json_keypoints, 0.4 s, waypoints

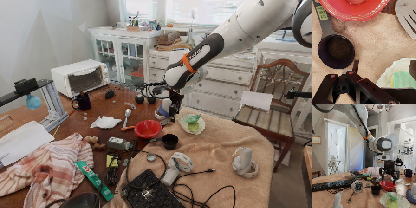R 678 -123 120, 0 2 -100, 17 -98 -2, 81. Camera 386 533 625, 45 -73 -51, -85 -52 -1
{"arm": {"points": [678.6, -125.1, 240.2, 669.6, -73.0, 121.3, 687.0, -172.2, 119.1]}}

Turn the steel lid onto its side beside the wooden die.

{"arm": {"points": [725.7, -36.7, 213.3, 754.3, 18.7, 101.2, 774.6, -69.5, 99.4]}}
